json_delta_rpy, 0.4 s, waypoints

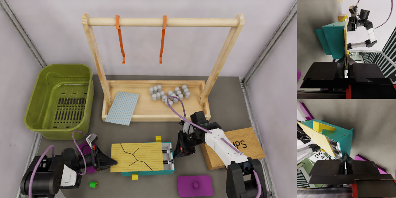R 272 -129 90, -6 62 -78, -1 -78 -62, 0. L 232 141 109, 27 -96 -5, 3 -4 100, 4. Camera 4 -2 1050, 50 0 -86, 1 -100 1

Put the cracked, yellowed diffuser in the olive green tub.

{"right": {"position": {"x": 0.7, "y": 18.5, "z": 22.3}, "rotation": {"roll": 7.8, "pitch": -2.4, "yaw": 1.7}}, "left": {"position": {"x": 5.6, "y": -5.0, "z": -5.9}, "rotation": {"roll": 0.6, "pitch": -2.3, "yaw": 0.6}, "grip": 0.00}}
